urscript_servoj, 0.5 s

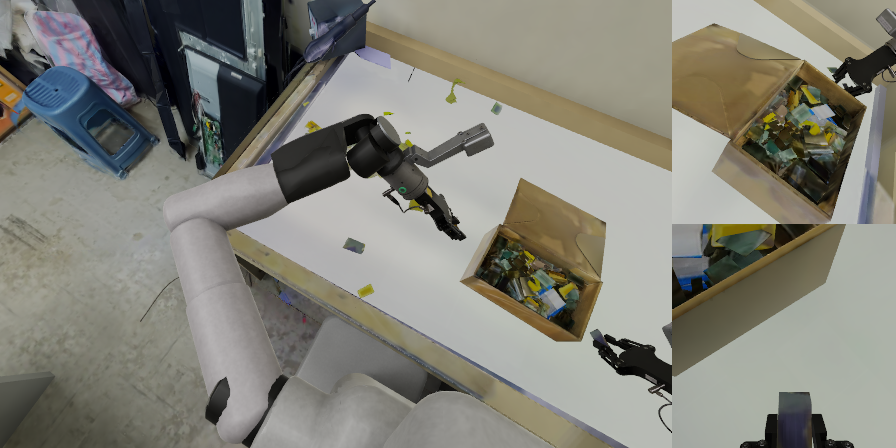R joints 120 95 -132 -100 46 27 50, 396 -365 15, 36 45 -82, 77 -64 0, 23. L joints -74 55 70 -99 -85 55 -32, 427 47 139, 5 -79 -61, -82 -38 43, 39. Camera 108 162 747, 31 17 -94, 49 -87 1
servoj([2.0958, 1.6629, -2.3081, -1.7452, 0.7987, 0.4659, 0.8665]) # right
rq_move(171) # right
servoj([-1.2863, 0.9595, 1.2272, -1.7352, -1.4806, 0.9619, -0.5633]) # left
rq_move(114) # left

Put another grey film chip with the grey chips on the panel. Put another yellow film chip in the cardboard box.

rq_move(255) # right
servoj([-1.6255, 0.4603, 1.6571, -1.5046, -1.5520, 0.8848, -0.4736]) # left
rq_move(255) # left
